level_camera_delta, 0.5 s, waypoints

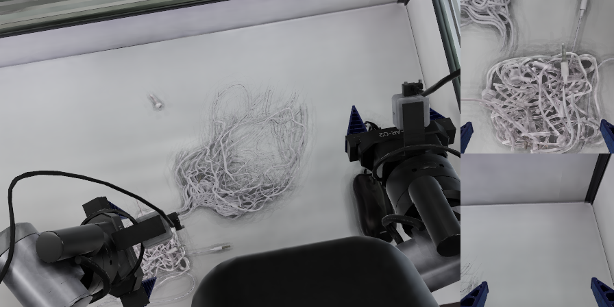R 223 983 242, -14 58 80, 98 0 18, 83. L -139 1069 40, 34 93 16, 40 1 -91, 102. Camera 1122, 0 99 17, 100 0 0

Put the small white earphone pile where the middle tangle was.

R500500500500500500501 L509529502499498500497
